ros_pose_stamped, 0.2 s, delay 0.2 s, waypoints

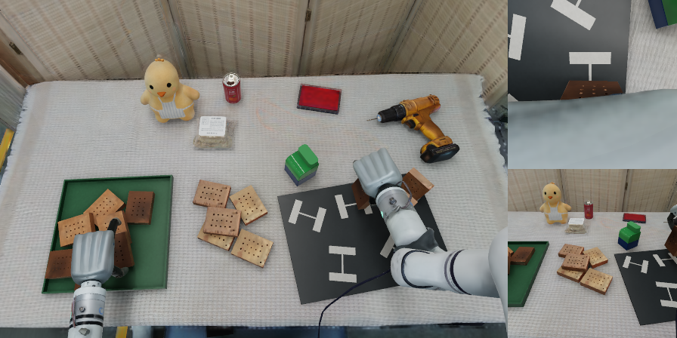R 493 -291 122, -1 8 -100, 99 15 0, 65, tips -21 85 135, -30 139 150, -37 81 95, -41 87 70, -53 92 57. L 376 301 86, 33 -21 -92, 94 14 30, 97, tips 0 69 142, 11 156 147, 23 82 97, 37 84 82, 59 86 88. Camera 197 -27 902, 41 1 -91, -3 -100 -2
right_pose: {position: {x: 0.4926, y: -0.2905, z: 0.1220}, orientation: {x: -0.652, y: -0.757, z: -0.026, w: 0.031}}
right_gripper: {position: 0.0650}
right_thumb: {thumb_x: -0.0212, thumb_y: 0.0852, thumb_z: 0.1350}
right_index: {index_x: -0.0298, index_y: 0.1391, index_z: 0.1497}
right_middle: {middle_x: -0.0366, middle_y: 0.0810, middle_z: 0.0946}
right_ring: {ring_x: -0.0412, ring_y: 0.0869, ring_z: 0.0703}
right_little: {little_x: -0.0534, little_y: 0.0915, little_z: 0.0574}
left_pose: {position: {x: 0.3756, y: 0.3008, z: 0.0860}, orientation: {x: 0.653, y: 0.731, z: 0.032, w: 0.195}}
left_gripper: {position: 0.0967}
left_thumb: {thumb_x: 0.0005, thumb_y: 0.0690, thumb_z: 0.1419}
left_index: {index_x: 0.0108, index_y: 0.1562, index_z: 0.1469}
left_middle: {middle_x: 0.0227, middle_y: 0.0818, middle_z: 0.0969}
left_ring: {ring_x: 0.0370, ring_y: 0.0839, ring_z: 0.0820}
left_little: {little_x: 0.0592, little_y: 0.0855, little_z: 0.0876}

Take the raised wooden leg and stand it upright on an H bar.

right_pose: {position: {x: 0.4940, y: -0.3017, z: 0.1154}, orientation: {x: -0.649, y: -0.761, z: -0.010, w: 0.016}}
right_gripper: {position: 0.0200}
right_thumb: {thumb_x: -0.0213, thumb_y: 0.0851, thumb_z: 0.1350}
right_index: {index_x: -0.0298, index_y: 0.1389, index_z: 0.1497}
left_pose: {position: {x: 0.3728, y: 0.3134, z: 0.0831}, orientation: {x: 0.640, y: 0.743, z: 0.051, w: 0.192}}
left_gripper: {position: 0.1029}
left_thumb: {thumb_x: 0.0005, thumb_y: 0.0691, thumb_z: 0.1418}
left_index: {index_x: 0.0108, index_y: 0.1561, index_z: 0.1470}
